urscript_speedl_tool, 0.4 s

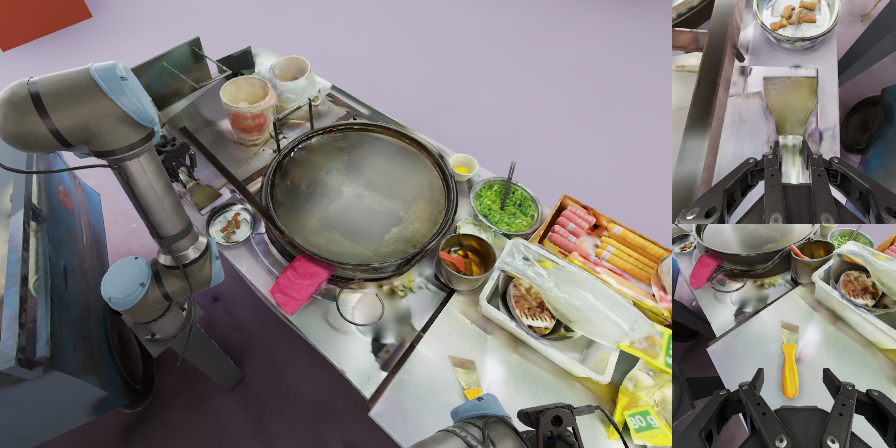R 334 814 86, -8 86 51, 99 0 16, 87. L -504 948 823, 21 96 -18, -65 0 -76, 36. Camera 938, 0 83 56, 100 0 0

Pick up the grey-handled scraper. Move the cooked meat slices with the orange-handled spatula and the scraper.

speedl(in_tool([0.000, 0.000, 0.000, 0.00, 0.00, 0.00]), a=5) # right
rq_move(0) # right
speedl(in_tool([0.000, 0.001, 0.000, 0.00, 0.00, 0.00]), a=5) # left
rq_move(106) # left
